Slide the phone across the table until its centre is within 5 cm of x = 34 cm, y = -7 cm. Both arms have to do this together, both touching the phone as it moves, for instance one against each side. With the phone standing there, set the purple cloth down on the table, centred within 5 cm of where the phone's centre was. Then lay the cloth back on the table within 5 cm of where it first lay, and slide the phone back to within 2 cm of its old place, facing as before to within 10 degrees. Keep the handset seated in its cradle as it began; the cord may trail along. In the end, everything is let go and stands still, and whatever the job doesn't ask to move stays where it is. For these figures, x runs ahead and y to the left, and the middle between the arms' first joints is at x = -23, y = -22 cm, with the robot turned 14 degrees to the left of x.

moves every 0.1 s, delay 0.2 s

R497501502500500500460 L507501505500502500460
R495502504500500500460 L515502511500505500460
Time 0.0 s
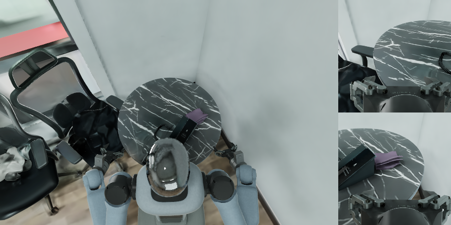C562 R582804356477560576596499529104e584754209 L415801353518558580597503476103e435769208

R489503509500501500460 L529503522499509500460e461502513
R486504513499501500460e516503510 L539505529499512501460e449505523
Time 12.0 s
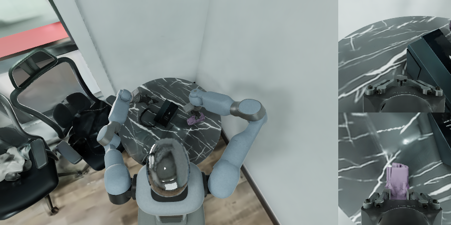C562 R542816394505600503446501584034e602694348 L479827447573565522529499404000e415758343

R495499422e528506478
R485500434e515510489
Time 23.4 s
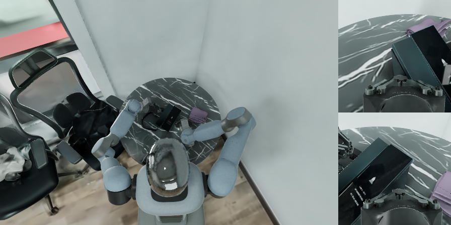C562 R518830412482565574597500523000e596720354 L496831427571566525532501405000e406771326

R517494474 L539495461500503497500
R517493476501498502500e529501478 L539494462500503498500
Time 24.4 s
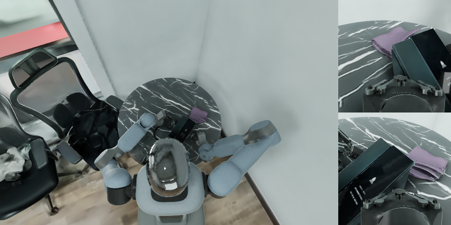C562 R542831389481565573597500525000e619719334 L520830405571566526533501406000e409782314

R494499504 L512502489499503498500e499497503
R494501503502498502500 L510504490499503498500e498496504
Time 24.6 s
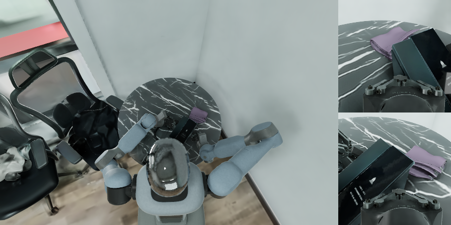C562 R542831389481565573597500525000e620719334 L521831404571566526534501406000e409782314

R498503502502498502500 L505504494499503498500
R502505500 L500507498498502498500
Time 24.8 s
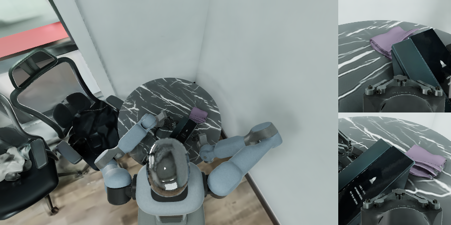C562 R542832389481565574597500525000e620720333 L521831405571565526533502406000e408781315

R501502500 L500506497
Re503504495 L501505496
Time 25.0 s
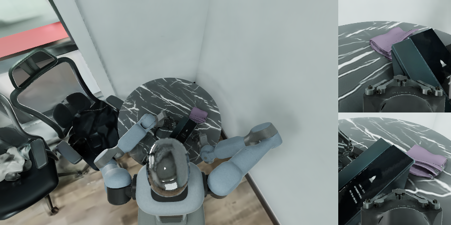C562 R542833389479564574596501526000e620720333 L521832405573564525532501405000e408781315

Re503503495 L502501497
L502501497
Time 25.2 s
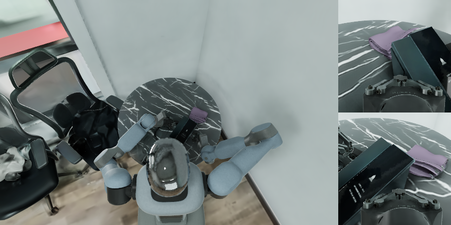C562 R543833389479563574596501527000e621721332 L520833404573564524532500405000e408781315

L502501498
L502501498
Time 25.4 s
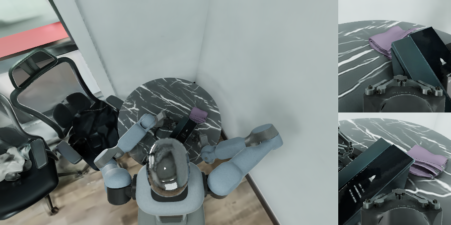C562 R543833389479563574596501527000e621721332 L520833404573564524532500405000e408781315

L502501498
L502500498
L502500498
R506494494 L495494503
R512488489 L489488508
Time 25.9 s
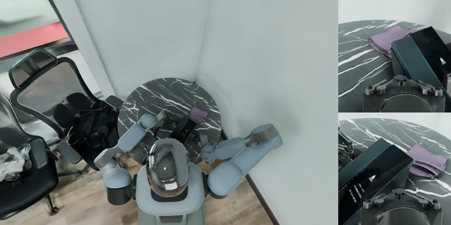C562 R543833389479563574596501527000e622721331 L520833404573564524532500405000e408781315

R520474480499501500514 L476472517501500501514
R524461475500500500511 L466458525502499501511
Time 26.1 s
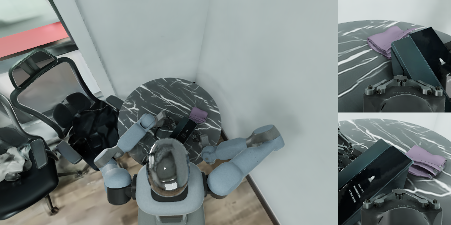C562 R545831387479563574596501527000e624719327 L520832403573564522530498405000e407779316

R522452473500500501540e537480413 L464447527503498500540
R520450474500501501540e531492391 L467447521502499500540
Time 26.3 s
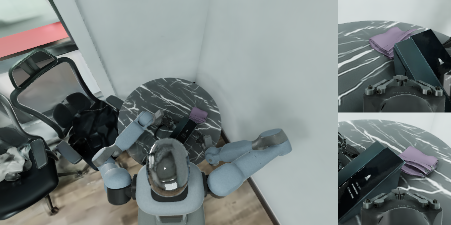C562 R552821380479564574596500527015e633713311 L512822408573565522530498405014e402775318

R512459482501501501540 L476458515502499500540
R506471489501501501540 L482468514502498500540
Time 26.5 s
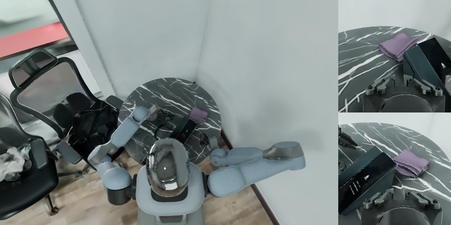C562 R556812375479564574596500527045e638712291 L506812410573565522530498405044e399771319

R502485496501500501540 L491485507501499500540e491489504
R500494500500500501539 L494492507502499500540e494492503
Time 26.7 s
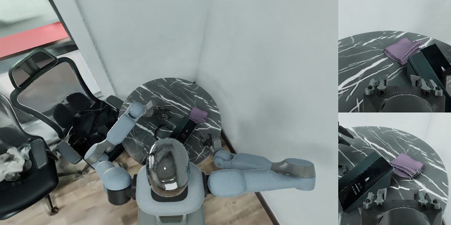C562 R557808373479564574596500527065e639712282 L504809411573565522530498405063e397769320

R500498501500500500524 L496498505502499501525
R500498501500501500511 L496498505501499501512
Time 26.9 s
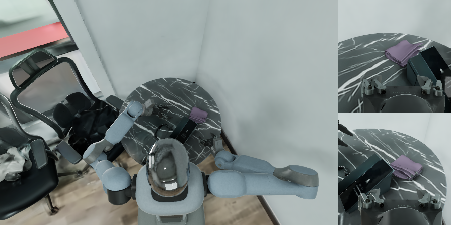C562 R557807373479564574596501527097e640713278 L504807412573564522530499405096e396768321

L496498505
L496497505
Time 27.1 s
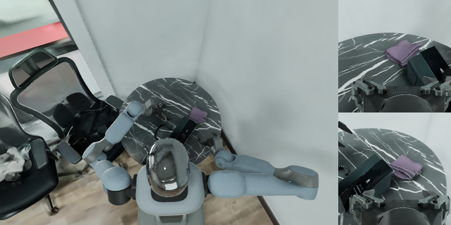C562 R558807373479564574596501526103e640713278 L504807412573565522530499405103e396768321

L496498504
L497498504
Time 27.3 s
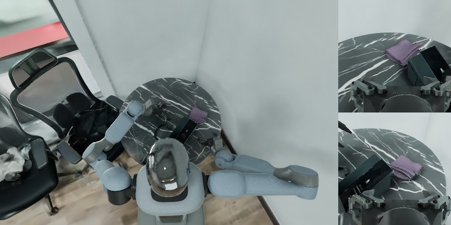C562 R558807373479564574596501526103e640713278 L503807412573565522530499405103e396767321

L499498502
hold
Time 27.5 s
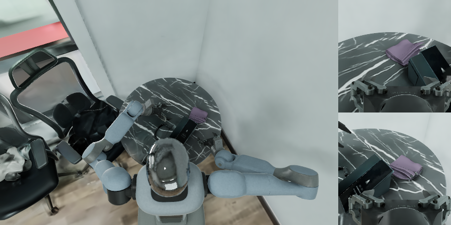C562 R557806373479564574597501526103e640713278 L503807413573565523531499405103e396767321

hold
hold
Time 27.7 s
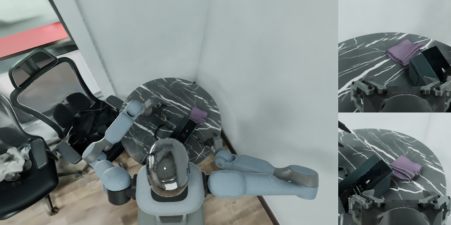C562 R557806373479564574597501526103e640713278 L503807413573565523531499405103e396767321

hold
hold
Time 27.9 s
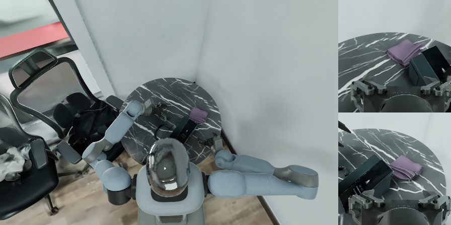C562 R557806373479564574597501526103e640713278 L503807413573565523531499405103e396767321

hold
hold
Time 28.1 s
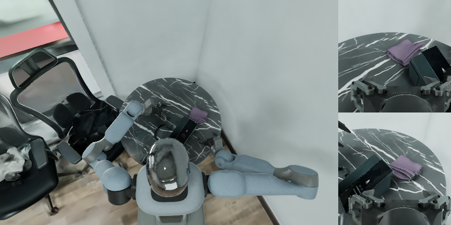C562 R557806373479564574597501526103e640713278 L503807413573565523531499405103e396767321

hold
hold
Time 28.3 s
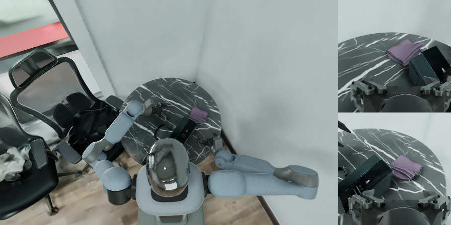C562 R557806373479564574597501526103e640713278 L503807413573565523531499405103e396767321

hold
hold
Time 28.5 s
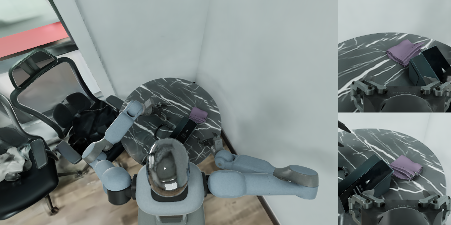C562 R557806373479564574597501526103e640713278 L503807413573565523531500405103e396767321

hold
hold
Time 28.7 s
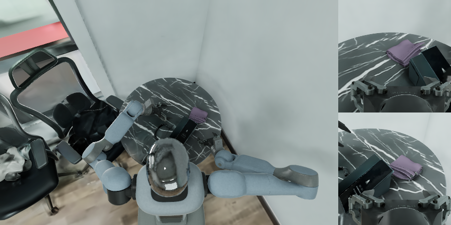C562 R557806373479564574597501526103e640713278 L503807413573565523531500405103e396767321

done
